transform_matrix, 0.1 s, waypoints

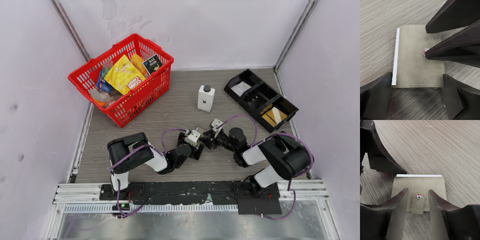R 250 -79 62, 54 81 -23, 83 -56 -2, 33. L 231 -35 19, 77 -53 -37, -57 -82 -1, 75. Camera -171 10 952, 50 2 -86, -1 -100 -3
right matrix: 0.149 0.827 0.542 0.250 0.182 -0.562 0.807 -0.079 0.972 -0.022 -0.234 0.062; gripper: 0.033
left matrix: 0.296 -0.569 0.767 0.231 -0.216 -0.822 -0.526 -0.035 0.930 -0.010 -0.366 0.019; gripper: 0.075

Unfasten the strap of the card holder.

right matrix: 0.163 0.823 0.545 0.249 0.188 -0.568 0.801 -0.081 0.969 -0.028 -0.247 0.057; gripper: 0.034
left gripper: 0.064
